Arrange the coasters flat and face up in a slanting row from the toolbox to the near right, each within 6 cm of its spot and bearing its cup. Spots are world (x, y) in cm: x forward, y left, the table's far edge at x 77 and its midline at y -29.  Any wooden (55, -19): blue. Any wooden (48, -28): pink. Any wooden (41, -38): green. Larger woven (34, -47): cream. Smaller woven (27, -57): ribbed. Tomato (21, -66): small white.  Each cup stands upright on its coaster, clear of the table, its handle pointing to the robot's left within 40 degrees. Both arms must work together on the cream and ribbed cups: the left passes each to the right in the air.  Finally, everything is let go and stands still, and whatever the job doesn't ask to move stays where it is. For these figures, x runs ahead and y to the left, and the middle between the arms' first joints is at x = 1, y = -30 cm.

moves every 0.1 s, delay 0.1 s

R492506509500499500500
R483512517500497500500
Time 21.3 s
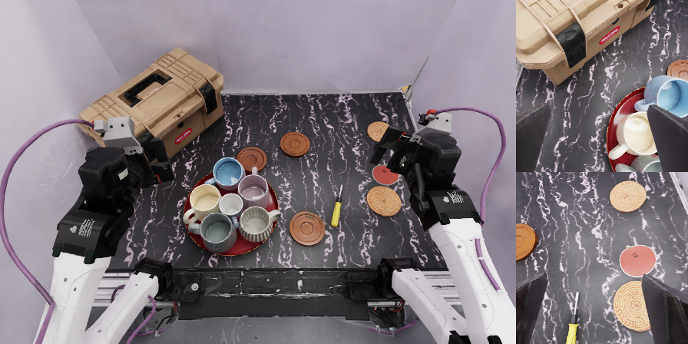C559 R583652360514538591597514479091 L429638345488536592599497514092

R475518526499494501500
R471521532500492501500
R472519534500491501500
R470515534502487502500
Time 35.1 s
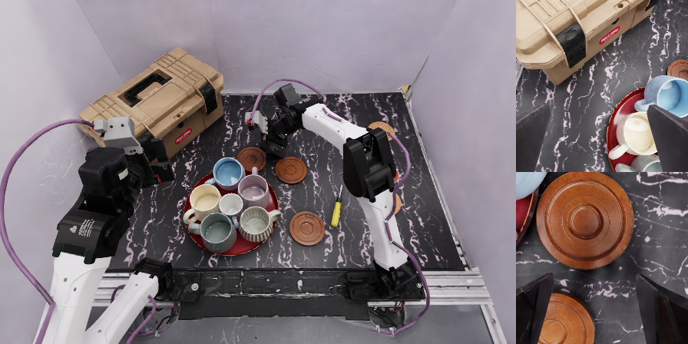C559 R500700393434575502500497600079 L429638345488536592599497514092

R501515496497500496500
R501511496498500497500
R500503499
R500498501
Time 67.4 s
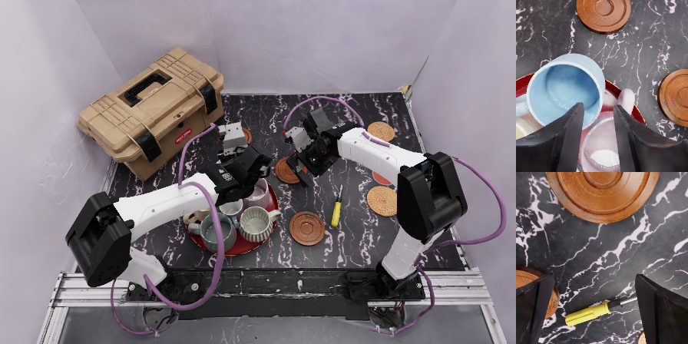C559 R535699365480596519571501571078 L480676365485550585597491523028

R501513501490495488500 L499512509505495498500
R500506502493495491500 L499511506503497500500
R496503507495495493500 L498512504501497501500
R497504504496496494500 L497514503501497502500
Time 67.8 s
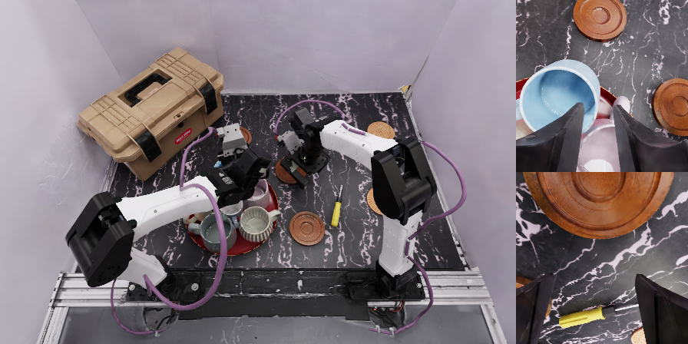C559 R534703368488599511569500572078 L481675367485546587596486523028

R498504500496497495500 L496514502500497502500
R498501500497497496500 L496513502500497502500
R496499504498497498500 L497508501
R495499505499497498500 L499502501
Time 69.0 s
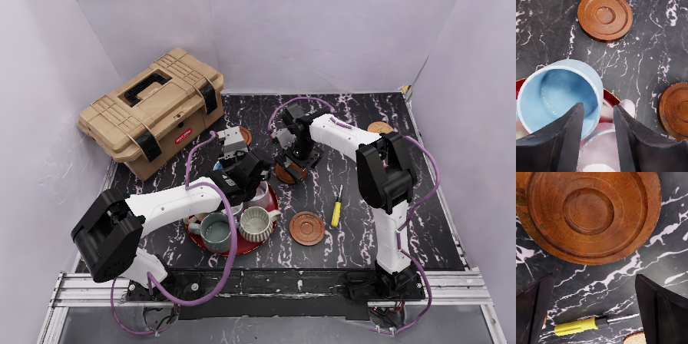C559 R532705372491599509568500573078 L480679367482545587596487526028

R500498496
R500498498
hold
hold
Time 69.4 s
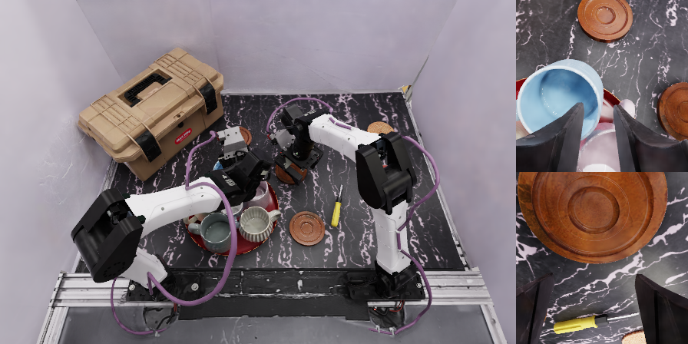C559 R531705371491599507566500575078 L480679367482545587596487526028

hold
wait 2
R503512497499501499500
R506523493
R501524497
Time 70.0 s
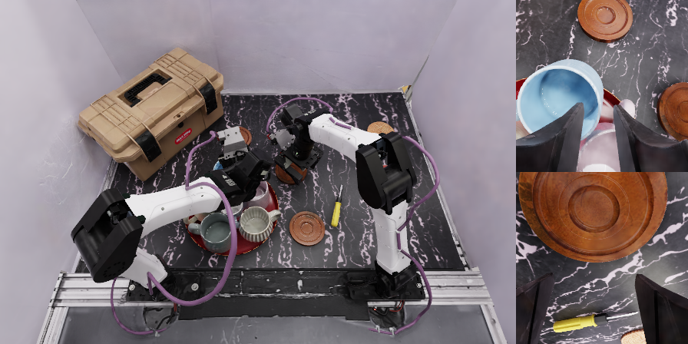C559 R531706371491599508566500575078 L480679367482545587596487526028

R496522503500501500500
R484512515503501503500
R477504523505502505500
R470498528508502508500
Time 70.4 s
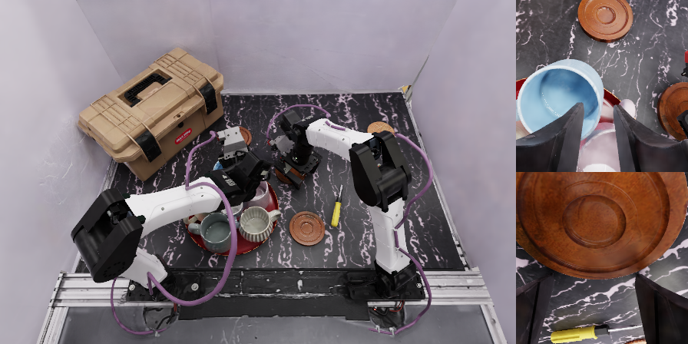C559 R530711372492600506566500575078 L480679367482545587596487526028

R468497529508503509500
R469499527507503509500
R469500528507503509500
R467501528507503510500
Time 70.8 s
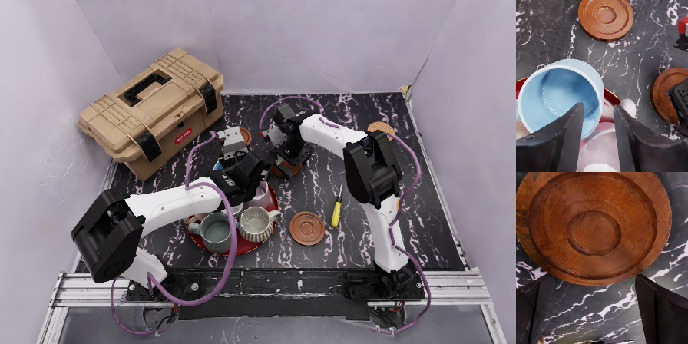C559 R523710381487598514566498575078 L480679367482546587596488526028

R467500527507503511500
R465499527507503511500
R465499527507503512500
R472499520505502510500
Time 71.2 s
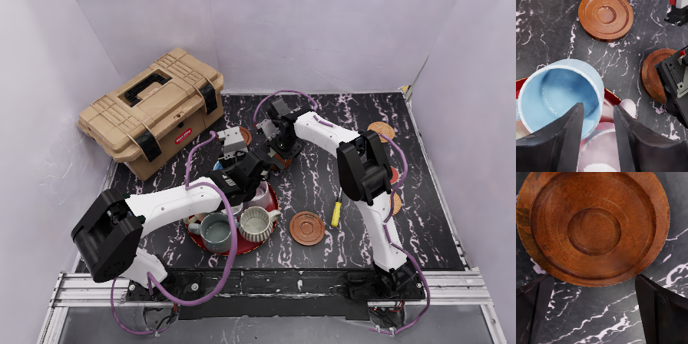C559 R516710389482596521568497574078 L480679367482546587596488526028

R474499517504502509500
R477499515503502509500
R479499514503502508500
R480500512503501508500
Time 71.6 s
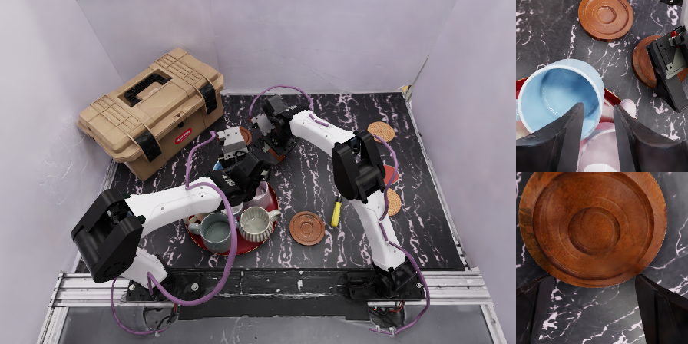C559 R511710393478594525569497573078 L480679367482546587596488526028

R481499510503501507500
R481499510503501507500
R484493508502501506500
R487487506502501505500
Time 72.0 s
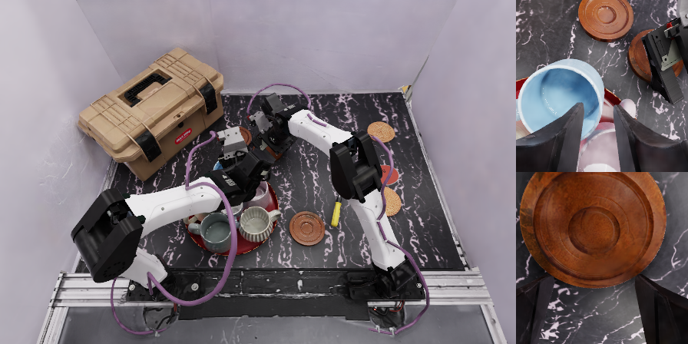C559 R509710395476593527569497573078 L480679367482546587596488526028

R490488504501501505500
R492491501500501504500
R494496498499501504500
R494497498499501504500
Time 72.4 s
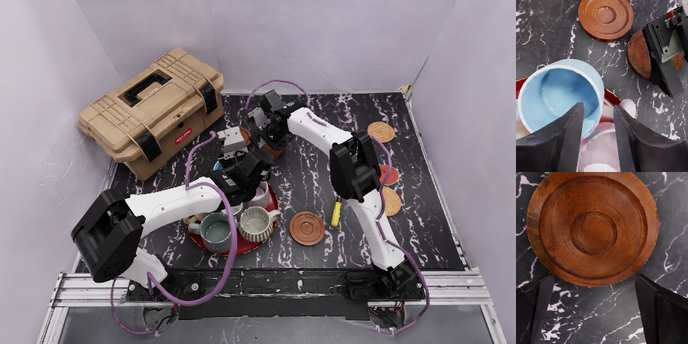C559 R508708397475593528569497573078 L480679367482546587596488526028

R494497499499501504500
R494497499499501504500
R494497499499500503500
R495497500
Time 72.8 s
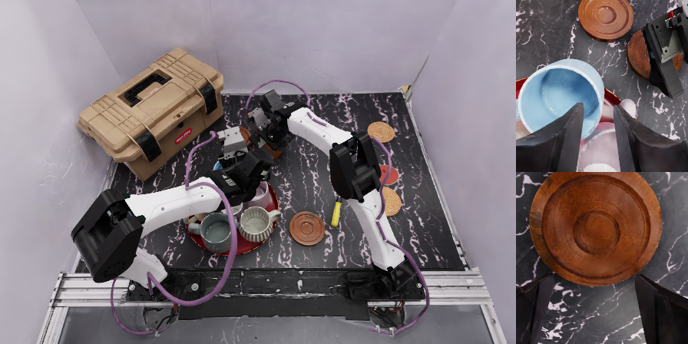C559 R507708396474593527569499572078 L480679367482546587596488526028

R497497501
R498498501
hold
hold
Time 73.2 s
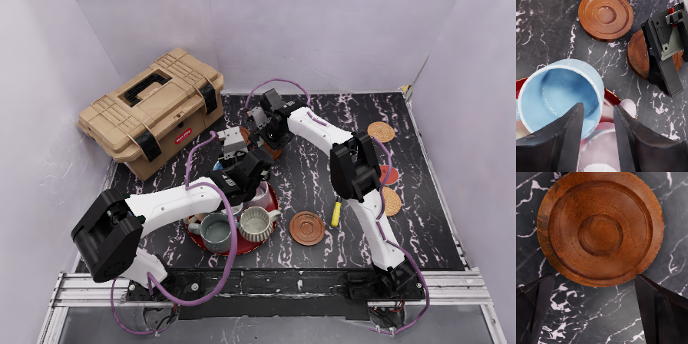C559 R506707396472592527569500572078 L480679367482546587596488526028

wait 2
R501502499
R501502499
R501491499 L494499495496501501500
R501480499 L488498489493501502500
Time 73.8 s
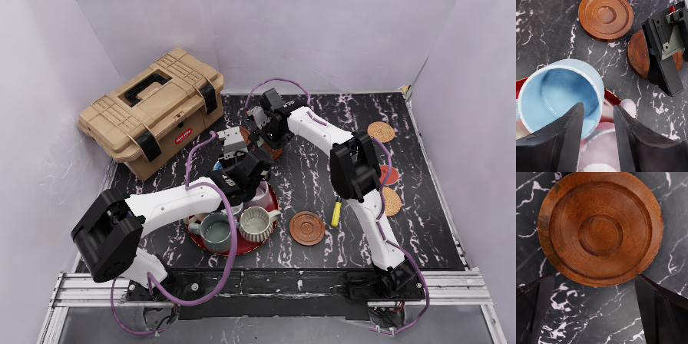C559 R506706396472592527569500572078 L480679367482546587596488526028

R501472499 L482497483486501504500
R501470497500501500500 L479493480482501504500
R507478486499503498490 L479490479482501503500
R512484475497505497490 L480489478483501502500
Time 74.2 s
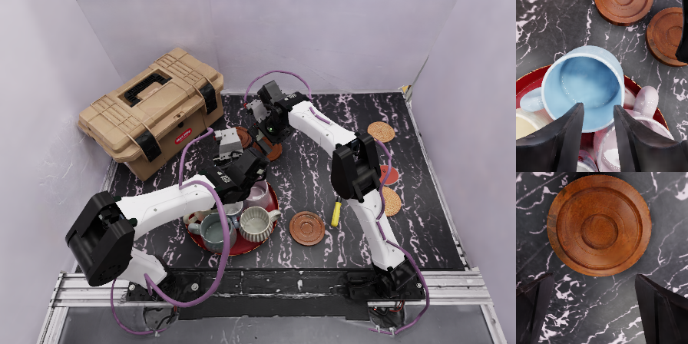C559 R505699397471592528569500572076 L474680362480557580596498526028

R517485464497508497492 L486492481488501501500
R520478459499511497500 L492492488493500500500
R517471466502512499500 L499492495497500498500
R515471471505513500500 L501491499500499497500
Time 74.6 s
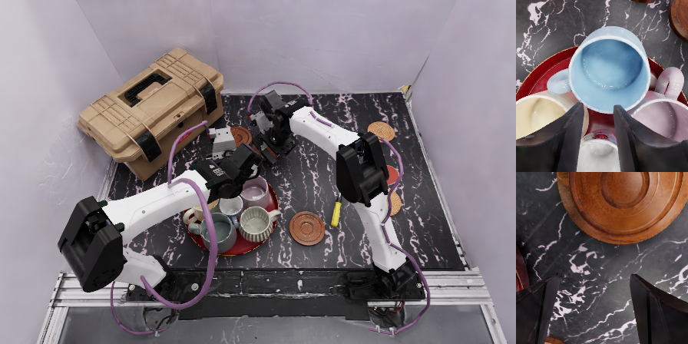C559 R511701382478596519574503568068 L470680357478565573597505525028

R515478471505514500500 L503489502501499496500
R519487465503514498500 L503488503502499496500
R515489475503512498500 L503489503502499496500
R514488476503512499500 L502492502502499497500
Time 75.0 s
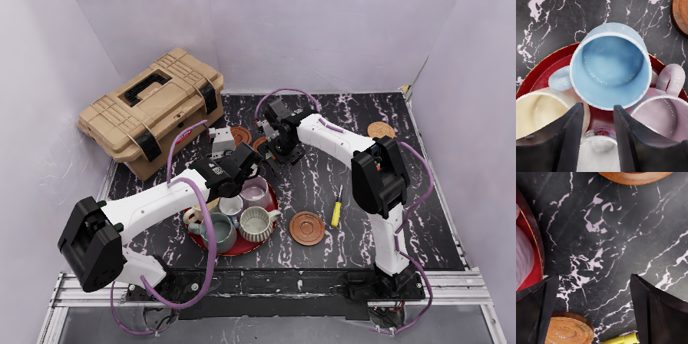C559 R515698370483596520581503559068 L470678358479565573597502526028

R515489475504513499500 L501496501
R521492465502514498500
R516489474503511498500
R515489475503512499500
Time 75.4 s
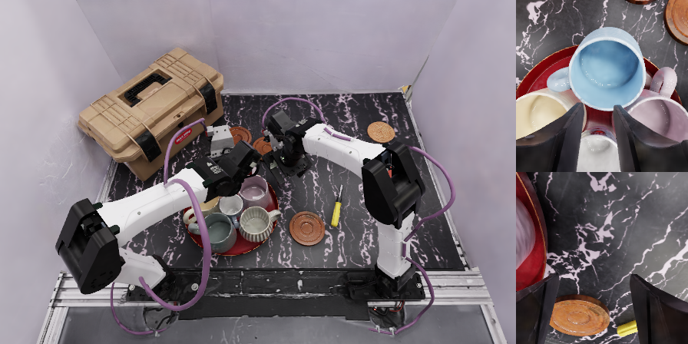C559 R519698360486597519586502551068 L470677358480565573597501526028

R516492473503513499500
R523498462500514497500
R518496471501511498500
R516495473502512498500
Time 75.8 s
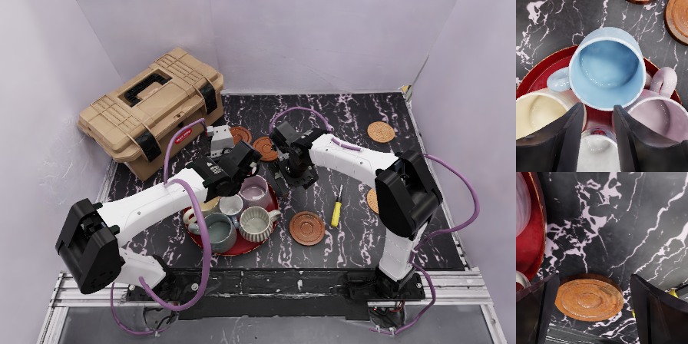C559 R523698350489598517590502543068 L470677358480565573597501526028

R518497470501513498500
R523500461500514497500
R519498470501512497500
R518498471501512498500
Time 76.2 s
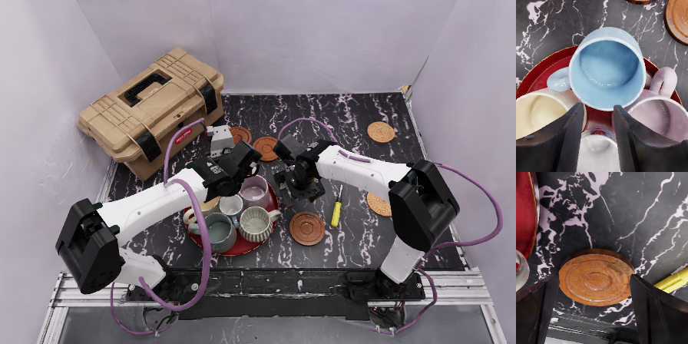C559 R526698340492599515594502535068 L470677358480565573597501526028

R519500469500513497500
R524505459498515496500
R520502468499512497500
R520502468499513497500
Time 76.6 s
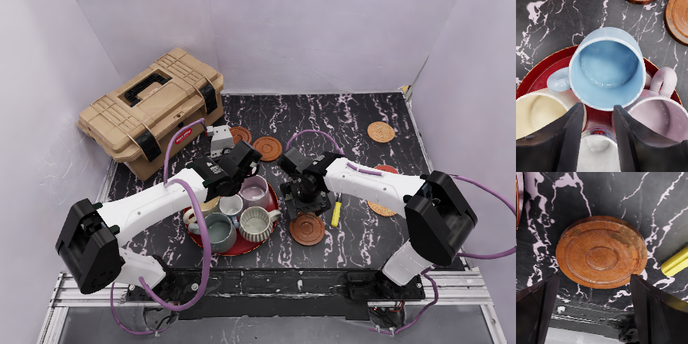C559 R530699329494599513597502525068 L470677358480565573597501526028

R520504467499514497500
R523507458497515496500
R519505467498512496500
R517504471499512497500
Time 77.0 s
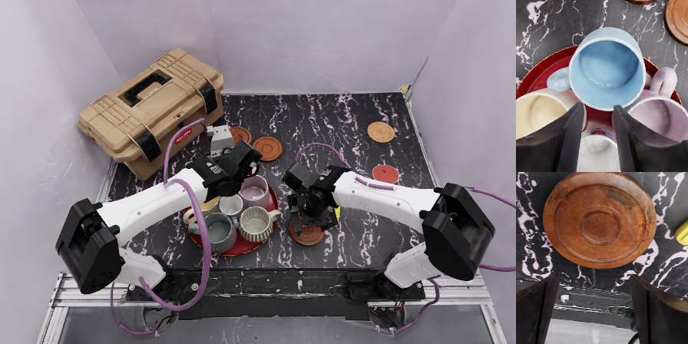C559 R533700318496599510599502514068 L470677358480565573597501526028

R515506473498512497500
R516508471498512497500
R513506478499509498500
R507506487499508498500
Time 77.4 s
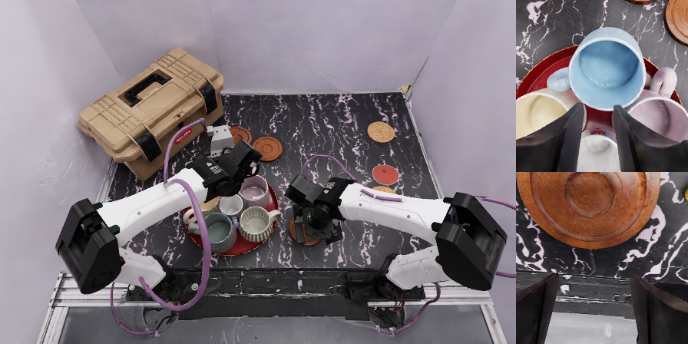C559 R535702312498600508600502507068 L470677358480565573597501526028

R502507493499507498500
R502507495499506498500
R501508498499504497500
R500508500499503497500
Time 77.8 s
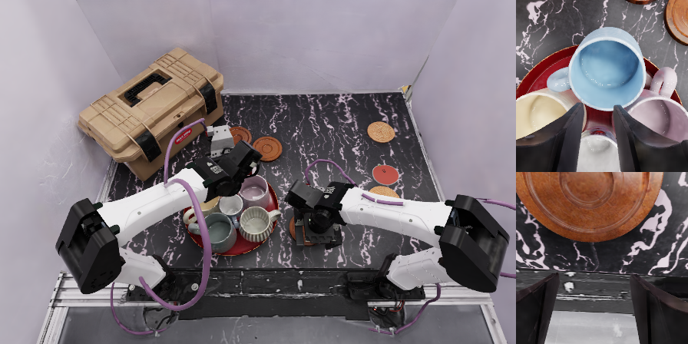C559 R534703310499600507600501502068 L470677358480565573597501526028

R498507503
R496505505
R493503507
R493503507
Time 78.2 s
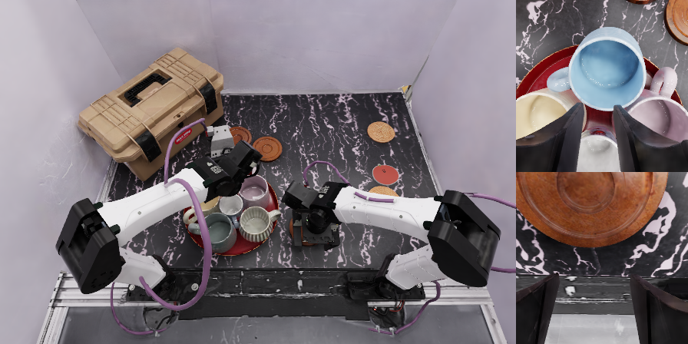C559 R533704311500600506600500501068 L470677358480565573597501526028

R497503505
R499502503
hold
R502500501
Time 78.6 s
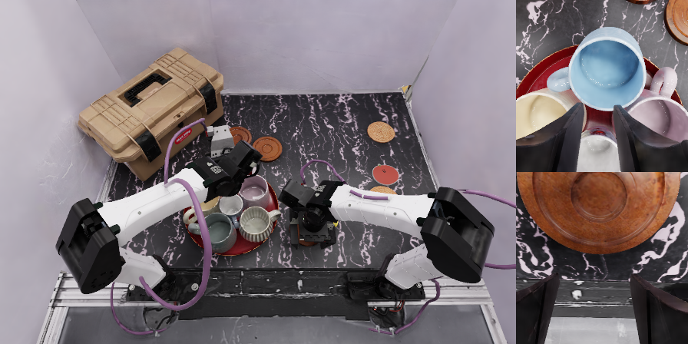C559 R531705312500600506600500501068 L470677358480565573597501526028

R502501501
R502501501
R502501501
R502501500
R502501500
R502501501
R502501501
R502501501
R502501501
R506513498
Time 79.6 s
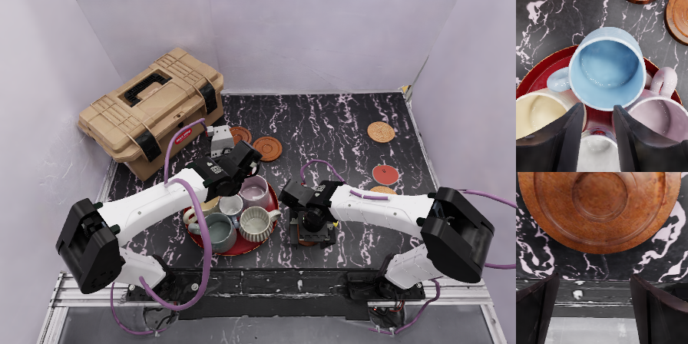C559 R531705312500600507600500500068 L470677358480565573597501526028

R510526494500500497500
R508525505500500498500
R503518519500501500500
R497507537501500502500
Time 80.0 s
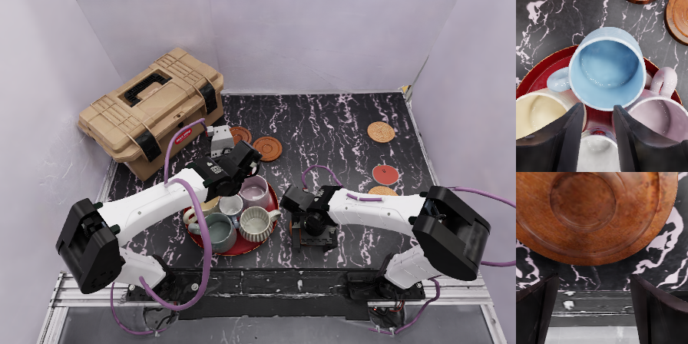C559 R534711312503600505600497500068 L470677358480565573597501526028

R496501549502498503500
R494498542502495503500
R496498540501493502500
R498498540501492501500
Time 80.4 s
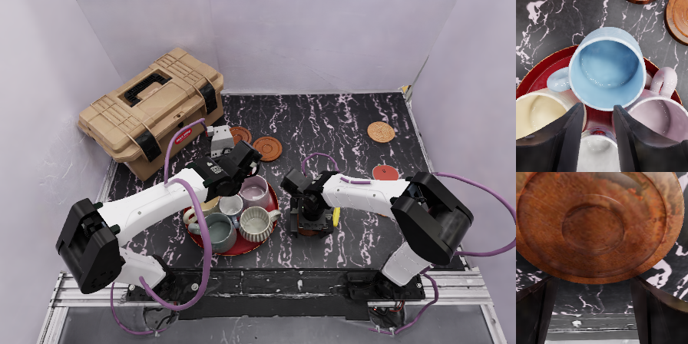C559 R532712325501600507600499498068 L470677358480565573597501526028

R499498535500493501500
R500498538500493501500
R501498538499492500500
R500498534499493500500
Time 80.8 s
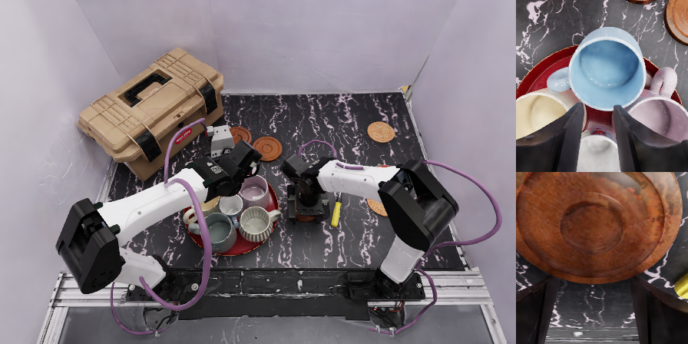C559 R531712337501600508600499502068 L470677358480565573597501526028

R499498538499493500500
R500498537498493500500
R500497532498493500500
R500498535498493501500
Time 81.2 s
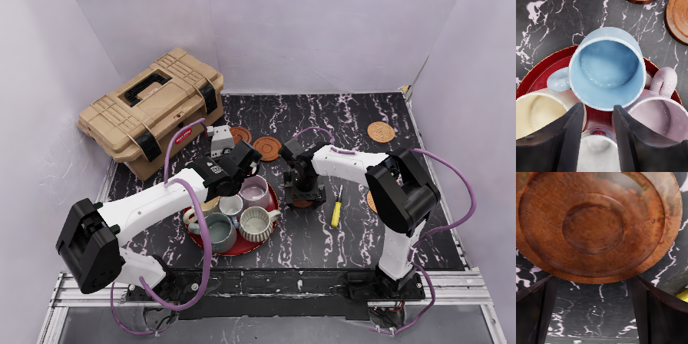C559 R530712351501600509600499507068 L470677358480565573597501526028

R499498536498493501500
R498498531498494501500
R497499534498494501500
R498498530497494501500
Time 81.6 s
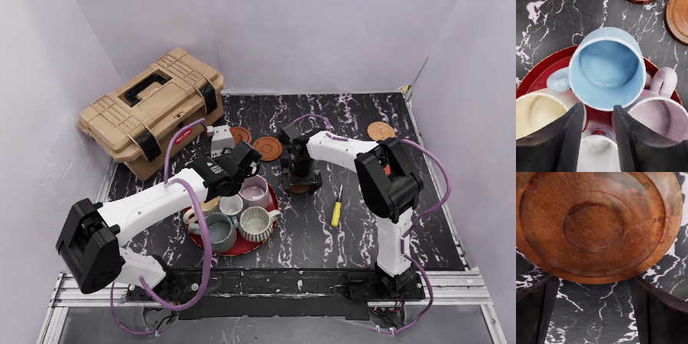C559 R528712361500600510599499510068 L470677358480565573597501526028

R498498525497494501500
R499498523497495501500
R500498517497496501500
R499498512497496501500
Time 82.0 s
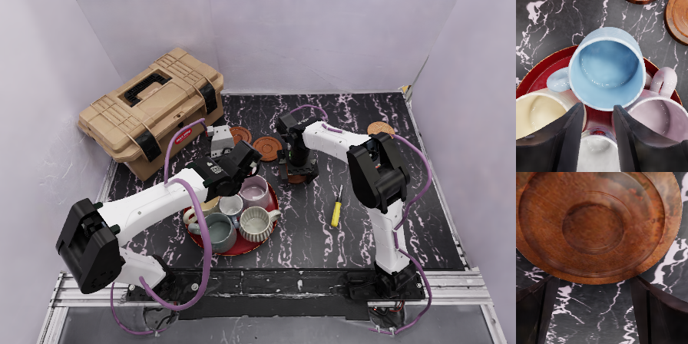C559 R526711370501600510599498514068 L470677358480565573597501526028

R500499511497497501500
R500499509497497501500
R500499509497497501500
R498494504497497502500
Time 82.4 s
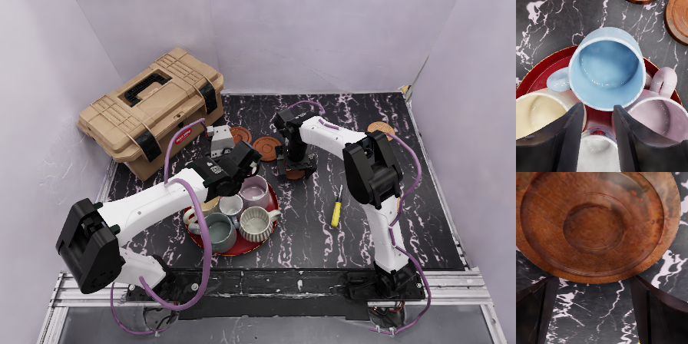C559 R525711373501600509599498516068 L470677358480565573597501526028

R496489499497497502500
R497489497498497502500
R497492497498498502500
R499495497498498502500
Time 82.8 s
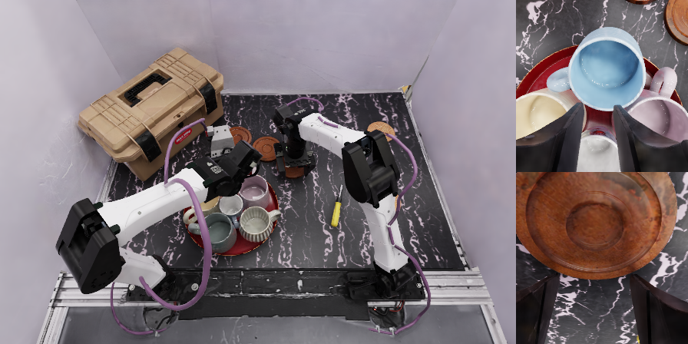C559 R525710374501600509599498516068 L470677358480565573597501526028

R499495497498498502500
R499495498498498502500
R498495498498498502500
R498496499499498502500
